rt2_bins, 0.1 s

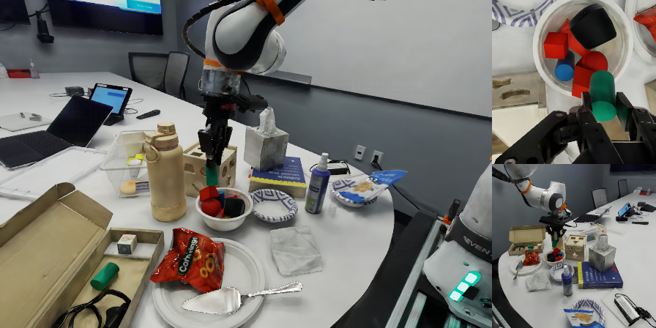R 531 210 169, -7 15 -99, -40 90 17, 30. Camera 75 565 446, 63 -65 -43, -70 -71 6

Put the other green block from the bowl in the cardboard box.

0 126 139 125 128 124 129 254
